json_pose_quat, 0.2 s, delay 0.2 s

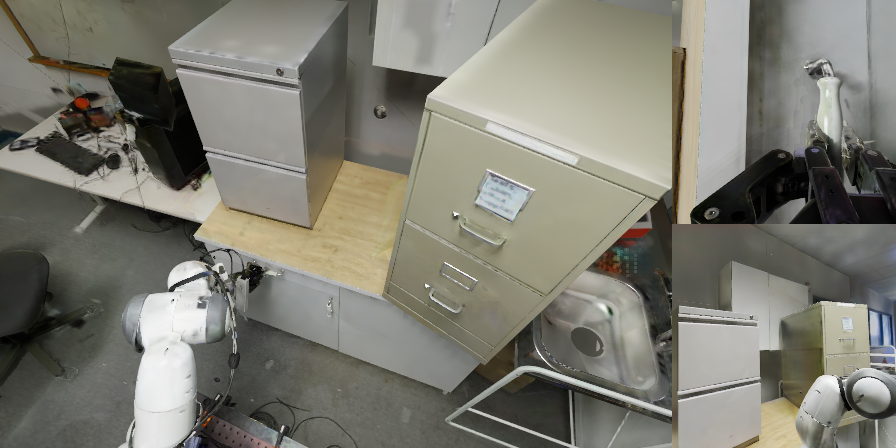R 655 203 -87, 83 -37 -41, -45 -3 -89, 12. Camera 96 -345 1110, 58 25 -77, 40 -92 0
{"arm": {"position": [0.655, 0.203, -0.087], "rotation": [0.247, -0.528, 0.653, -0.484], "gripper": 0.012}}

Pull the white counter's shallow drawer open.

{"arm": {"position": [0.581, 0.196, -0.086], "rotation": [0.243, -0.531, 0.652, -0.484], "gripper": 0.000}}
